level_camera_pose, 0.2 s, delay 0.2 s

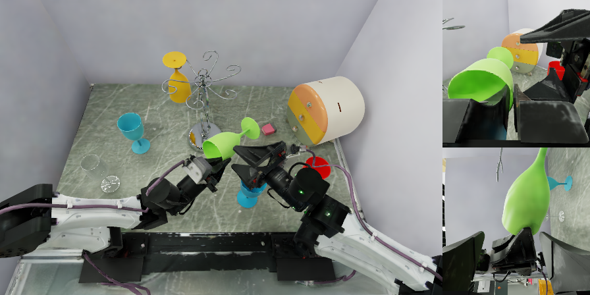R 69 556 304, -64 4 76, 2 100 -3, 86. L 35 573 310, 71 -24 66, 68 0 -73, 5. Camera 854, 3 86 52, 100 -4 0
R517639326436504576502600497086 L509643327571476566568500427005

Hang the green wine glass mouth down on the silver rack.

R517640327439501579495600494087 L510640327568464564569500427000
